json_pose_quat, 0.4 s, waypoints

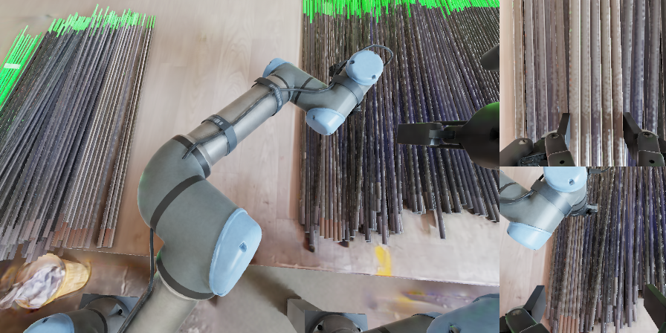R 379 -355 428, 49 3 -87, 2 -100 -2, 88. L 664 -311 47, 24 -1 -97, -4 -100 0, 48. Camera 163 -100 796, 38 5 -93, 6 -100 -3
{"right": {"position": [0.379, -0.355, 0.428], "rotation": [0.011, -0.967, -0.009, -0.254], "gripper": 0.088}, "left": {"position": [0.664, -0.311, 0.047], "rotation": [0.002, 0.992, -0.021, 0.122], "gripper": 0.048}}

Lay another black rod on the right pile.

{"left": {"position": [0.663, -0.311, 0.041], "rotation": [0.001, 0.992, -0.022, 0.122], "gripper": 0.009}}
